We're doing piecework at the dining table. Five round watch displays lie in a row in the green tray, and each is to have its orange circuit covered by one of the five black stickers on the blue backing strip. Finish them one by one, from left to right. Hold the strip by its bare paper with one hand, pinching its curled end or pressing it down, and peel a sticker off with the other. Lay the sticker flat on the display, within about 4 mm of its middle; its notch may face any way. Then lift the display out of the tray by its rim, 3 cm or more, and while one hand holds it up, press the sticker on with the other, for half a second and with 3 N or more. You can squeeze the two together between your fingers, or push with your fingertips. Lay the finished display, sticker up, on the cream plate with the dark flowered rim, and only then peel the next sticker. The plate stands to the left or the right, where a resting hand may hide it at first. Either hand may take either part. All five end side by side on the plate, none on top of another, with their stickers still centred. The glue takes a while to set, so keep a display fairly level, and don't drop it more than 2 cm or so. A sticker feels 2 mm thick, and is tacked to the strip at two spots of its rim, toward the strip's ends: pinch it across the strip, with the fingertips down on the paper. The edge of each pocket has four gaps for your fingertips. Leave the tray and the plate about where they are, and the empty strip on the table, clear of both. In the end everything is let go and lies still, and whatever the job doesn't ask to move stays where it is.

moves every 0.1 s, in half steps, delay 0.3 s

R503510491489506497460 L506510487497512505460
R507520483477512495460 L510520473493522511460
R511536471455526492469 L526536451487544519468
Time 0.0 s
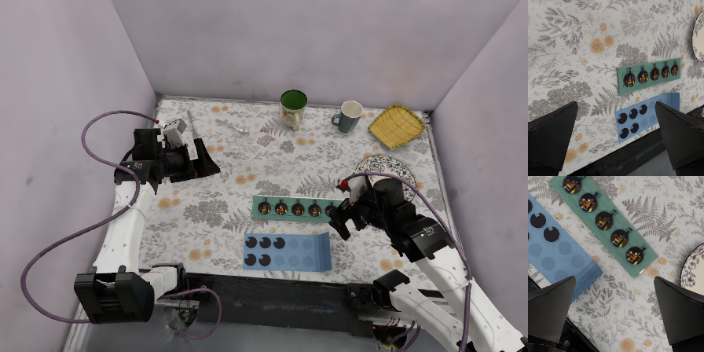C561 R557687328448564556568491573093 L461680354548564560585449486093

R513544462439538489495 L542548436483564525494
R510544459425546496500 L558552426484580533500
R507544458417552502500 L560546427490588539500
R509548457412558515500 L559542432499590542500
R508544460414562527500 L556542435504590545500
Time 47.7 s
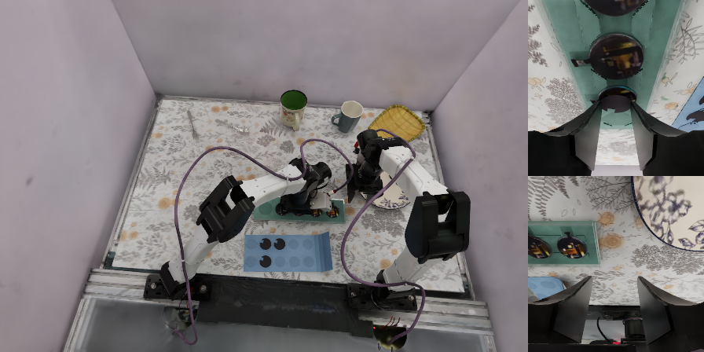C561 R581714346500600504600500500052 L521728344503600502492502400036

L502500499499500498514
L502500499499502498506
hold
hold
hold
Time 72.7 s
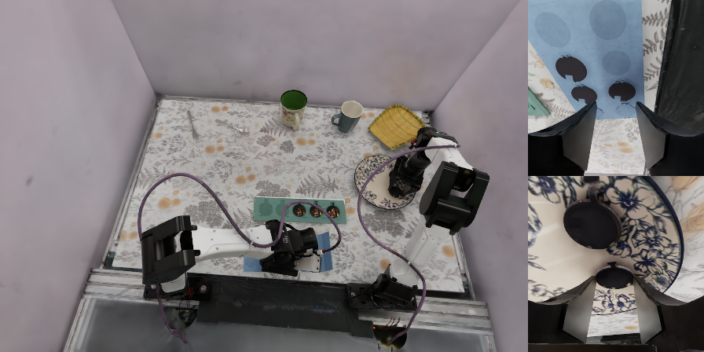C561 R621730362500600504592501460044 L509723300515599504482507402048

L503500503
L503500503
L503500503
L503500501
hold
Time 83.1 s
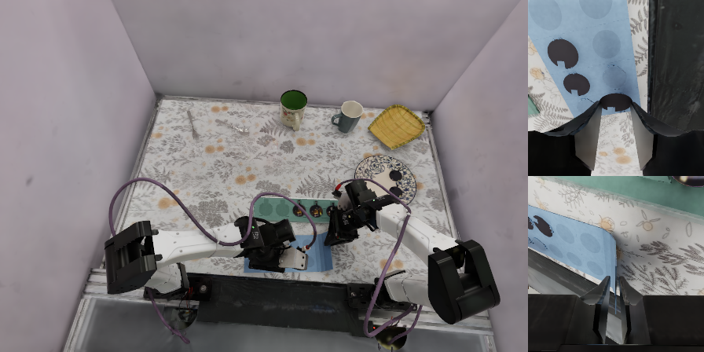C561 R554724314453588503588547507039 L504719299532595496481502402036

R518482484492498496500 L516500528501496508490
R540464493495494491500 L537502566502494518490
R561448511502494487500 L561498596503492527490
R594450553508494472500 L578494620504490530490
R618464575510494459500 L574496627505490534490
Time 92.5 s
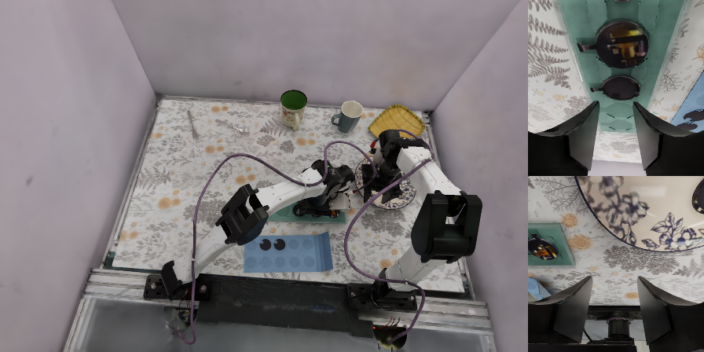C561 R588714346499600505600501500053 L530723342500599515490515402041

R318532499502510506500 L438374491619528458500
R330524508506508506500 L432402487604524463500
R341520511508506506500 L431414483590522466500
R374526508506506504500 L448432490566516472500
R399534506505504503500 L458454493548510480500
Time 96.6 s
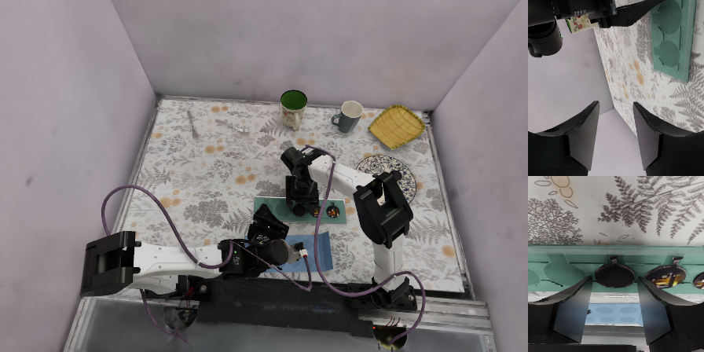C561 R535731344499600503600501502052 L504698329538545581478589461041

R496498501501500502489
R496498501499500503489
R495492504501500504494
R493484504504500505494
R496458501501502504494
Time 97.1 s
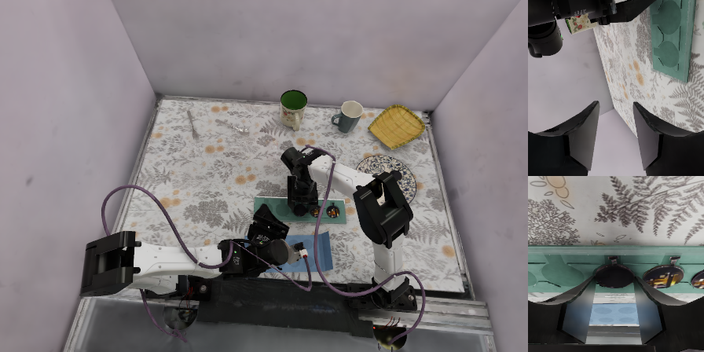C561 R535731344500600503600500502044 L504698328538545581478589461041

R501434496501502504504
R523404494501518502500 L533480504510506486500
R551384487498534501500 L563460506521512474500
R579368484499550503500 L602444508540520463500
R600360490501562502500 L626436506555526456500
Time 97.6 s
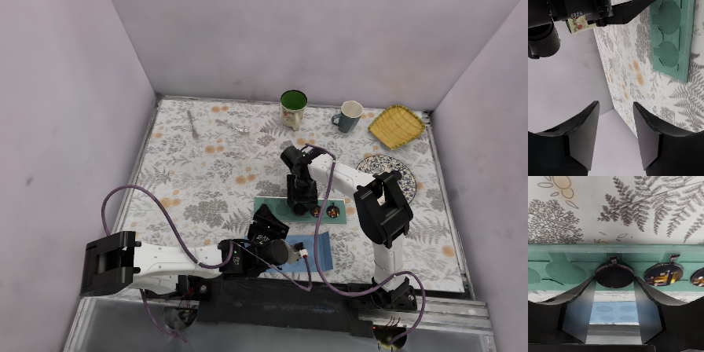C561 R535728344500600503600500501044 L504698329538545581478589461041

R595376494501558504500 L637458499563532462500
R581396490501548502500 L636472497566534465500
R554424486499534503500 L629500501554532478500
R538440487499524503500 L627528502543532490500
R523454486501516504500 L605510505530524490500
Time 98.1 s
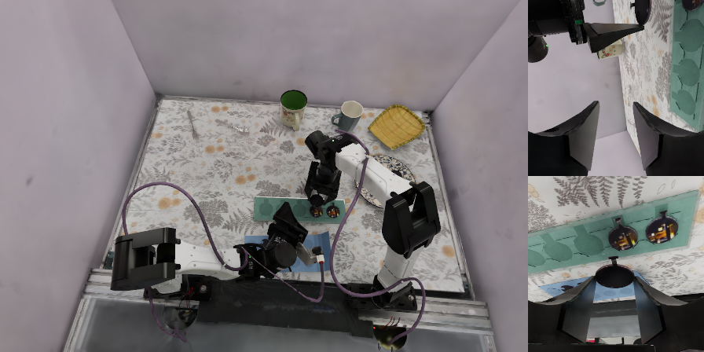C561 R550709345500600504595501470044 L525697331554521581487598483041

R513460489503510503500 L578464512519514481500
R508464491504506505500 L547428510514508472500
R508466491504504505500 L525438506509504478500
R506466492506504504500 L509466501507504489500
R506466494506504504500 L506478498506504494500
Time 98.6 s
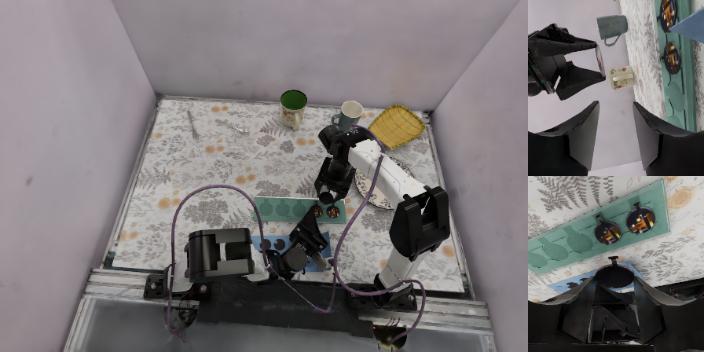C561 R553706344502600501592499461044 L542706332564510576486599499041

R504470494506504504500 L506480498504504494500
R503480495 L504480499504502494500
R501492497 L504484499504502494500
L502486499
R499504503 L502490499
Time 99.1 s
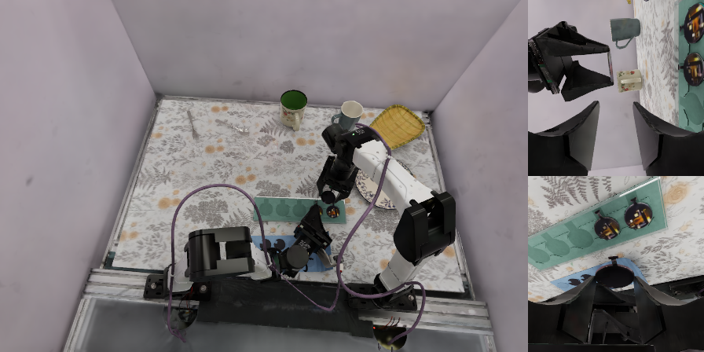C561 R554702344500600504592501460044 L543703332565507575489599501041

R499504503
R499504503
R499504503
R499504503
R499504503
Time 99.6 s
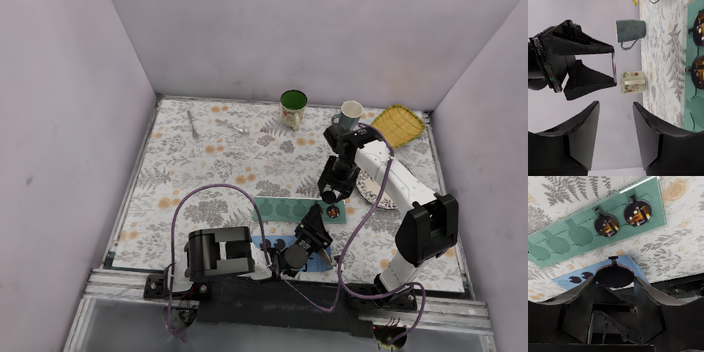C561 R554701343500600504591502459044 L543701332566503575491600503041

R499504503
R499504503
R499504503
L507506508498498501522
L515508514498498501522
L526510521497496499516
L532516525497496499500
L534516525499496498500
L534510525499496496500
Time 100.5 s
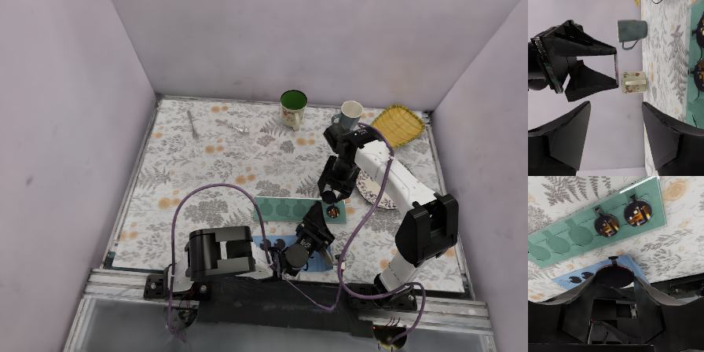C561 R554701343500600504591502459044 L545700334565502576493600503063

L531504523499496496500
L530498520500496494500
L522502516
L516510511
L508514506
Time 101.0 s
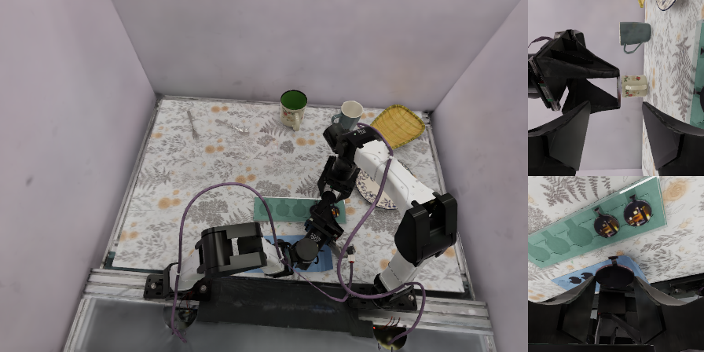C561 R554702343500600503591502459044 L551701338563499578497600504063

L506510504
L503510503
L503510501
L503510501
L503510501
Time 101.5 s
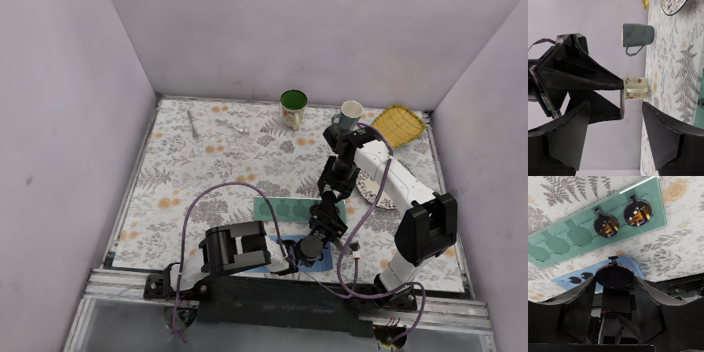C561 R554702343500600503591502459044 L553700340562498578499600504063

L503510501
L503510501
L502506499
hold
hold
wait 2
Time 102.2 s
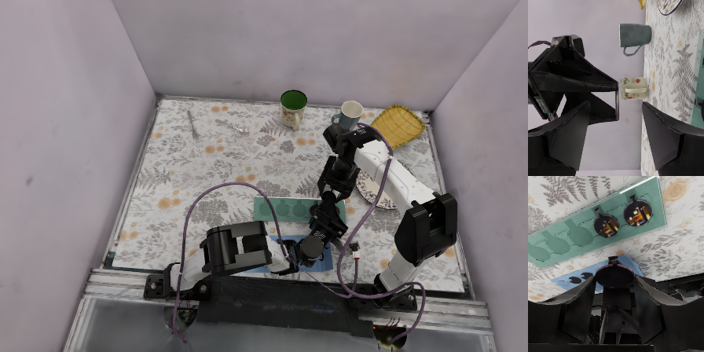C561 R554702343500600503591502459044 L554702340562499578497600504063

L500498500499500498492
L500498500499500498492
L500498500499500498484
L500498500502500499484
L500498500502500499484
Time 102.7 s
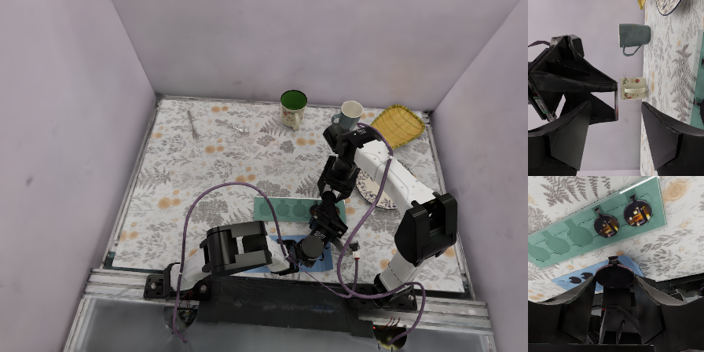C561 R554702343500600503591502459044 L554702340562499578497600503058

L500498500502500499484
L500498500502500499484
L500498500502500499484
L500498500502500499484
L500498500500500500486
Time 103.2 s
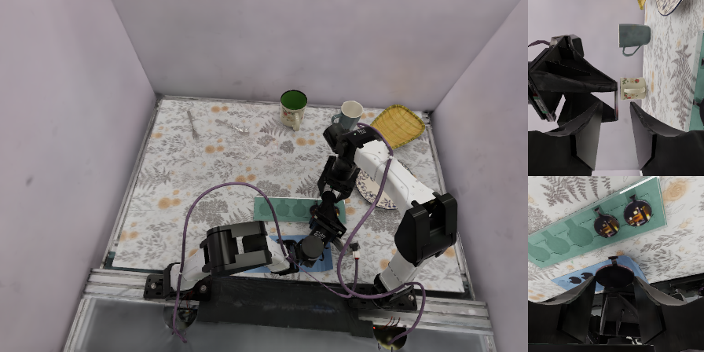C561 R554702343500600503591502459044 L554702340562499578497600503031

L500496500500500500488
L500496500500500500492
L500498500500500500494
L500498500500500500495
hold
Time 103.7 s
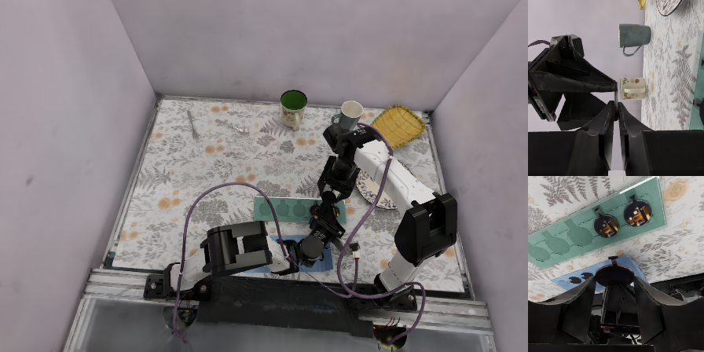C561 R554702343500600503591502459044 L554702340562499578498600503005

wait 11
R500500500500500500490 L500498500500500500540
L500498500500500500540
L500498500500500500538
L500498500500500500507
hold
hold
hold
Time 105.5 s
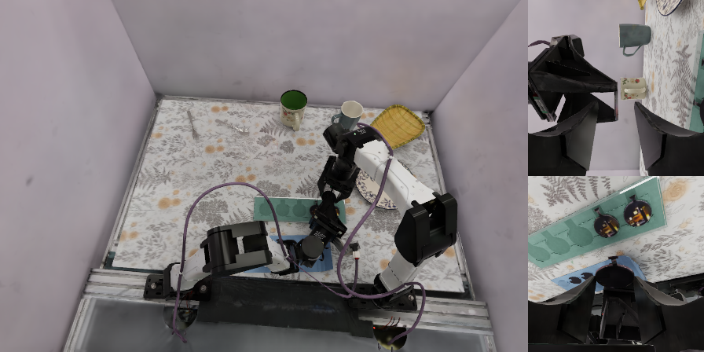C561 R554702343500600503591502459044 L554702340562499578497600503046

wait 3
R507500508500498500490
R514500516
R534502537500494500490
R552504554499492498490
R585516571497492499490
R605528575497490497490
R627540578497490497490 L484494495
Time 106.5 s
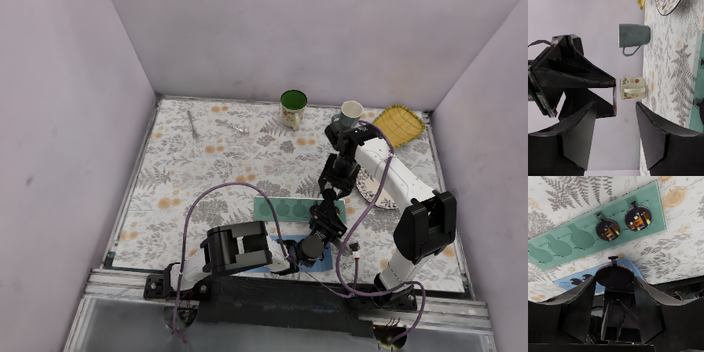C561 R557702348499600505591502460044 L554702340562499578497600503048

R637546581497490499490 L469490489
R637548587499490498490 L422522475486496515500
R635548588502490499490 L376560463471490533500
R624544581502492499490 L335590447443474557500
R615540573502492499490 L317606432421460573500
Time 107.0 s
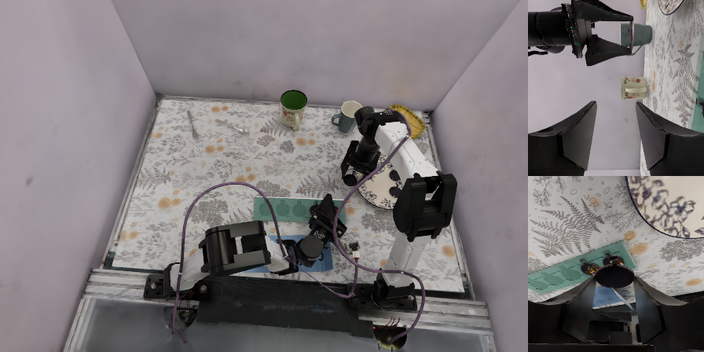C561 R578708363500600503591501458044 L552701340562499578497600503048

R601538561499494498490 L337596422402456573500
R589540551 L339600415388454575500
R567548530496494499490 L356598409373456574500
R552554516494494500490 L366580395360456566500
R534554501494496500490 L373566391350458556500
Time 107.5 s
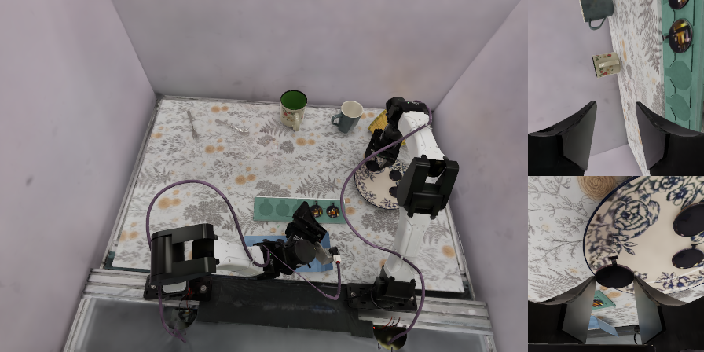C561 R601717381501600506591502458044 L533704332553533578480595474048

R524548503 L375560390344458552500
R518536504 L379564408355460544500
R515530501 L391570418373466536500
R513526496 L400590428408476535500
R511524490 L410598437436486536500
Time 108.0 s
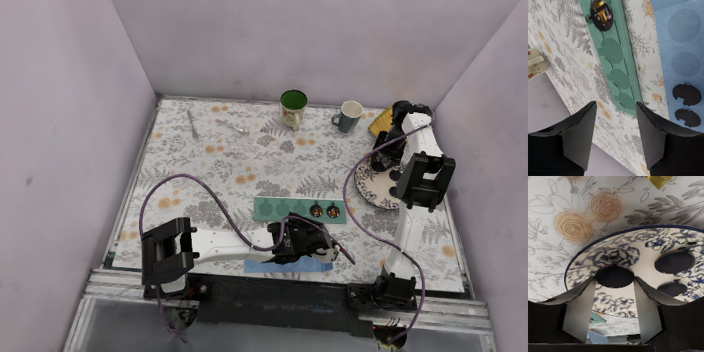C561 R608726385501600504591501459044 L526709324534581548472557423048

R511520488 L434584446461494528500
R511518488 L443576456474498523500
R510518486494498500490 L451564468482498521500
R510516486494498500490 L463550477487498517500
R509516489 L473540484490498514500
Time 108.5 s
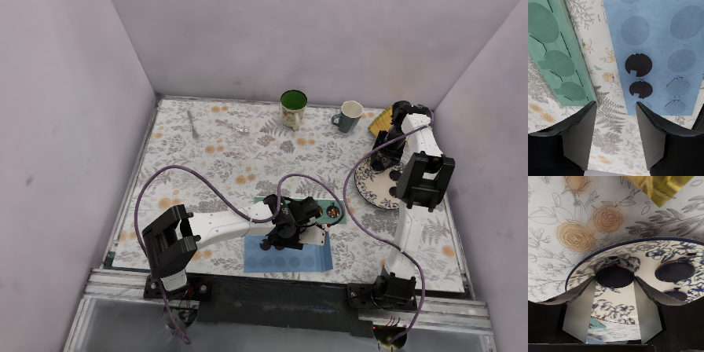C561 R609728386501600506591502459044 L513717318520597512481515403048

R506510492 L473538484492500513500
R503504495 L472538484492500515500
L472538484492500515500
L475534487492498513500
L482524491495498510500
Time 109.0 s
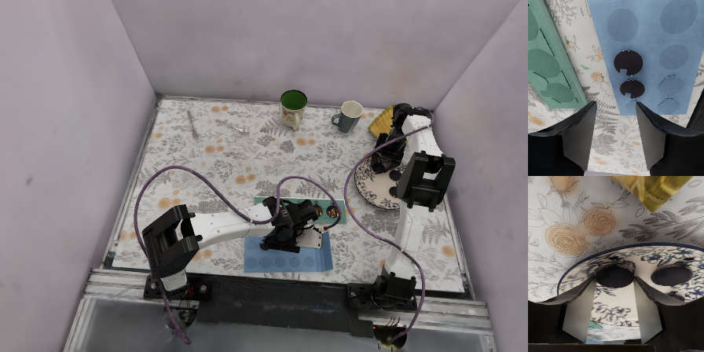C561 R610730385500600504592501460044 L512719317519598509481513403048

L490510495497500505500
L495502497
hold
hold
hold
